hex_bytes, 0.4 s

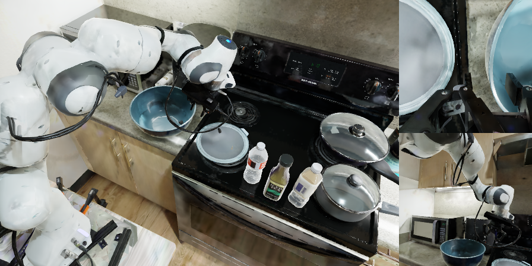R 0 737 771, -26 96 10, -83 -28 48, 45. Camera 853, 1 75 66, 100 -1 0

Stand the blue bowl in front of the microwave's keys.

8057FF8027F78058027C0
